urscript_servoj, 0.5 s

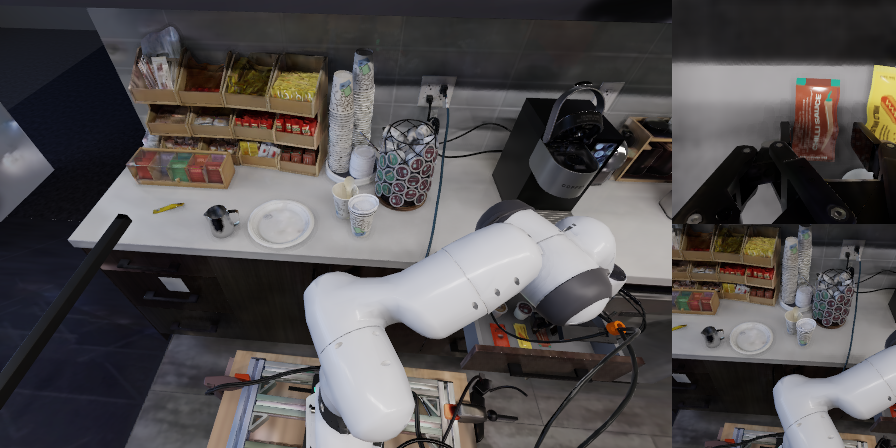R joints -62 63 1 -86 1 150 -65, 317 -592 -141, 0 0 -100, -4 100 0, 54. Camera -204 2 852, 67 8 -74, 12 -99 0
servoj([-1.0841, 1.0931, 0.0111, -1.5093, 0.0108, 2.6184, -1.1340])
rq_move(99)

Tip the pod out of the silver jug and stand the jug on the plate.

servoj([-1.0644, 0.9632, 0.0015, -1.6203, 0.0122, 2.5853, -1.1069])
rq_move(100)
